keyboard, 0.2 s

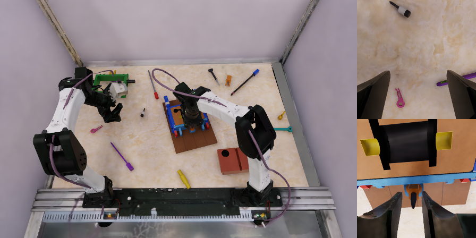R 32 877 462, -5 97 24, 99 1 16, 27. L -292 788 491, 54 80 26, 43 0 -90, 80. Camera 945, -3 87 49, 100 3 0

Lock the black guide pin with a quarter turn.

-
